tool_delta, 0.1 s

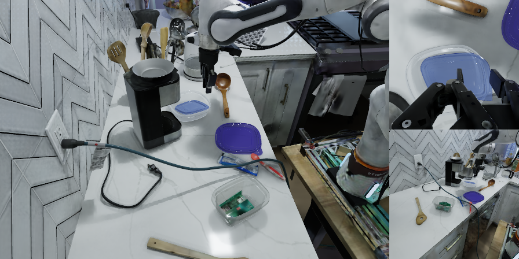R 47 553 887, -2 100 -4, 24 -4 -97, 42. Camera 688, 0 66 76, 100 0 0

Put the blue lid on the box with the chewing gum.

R490515501499499487499
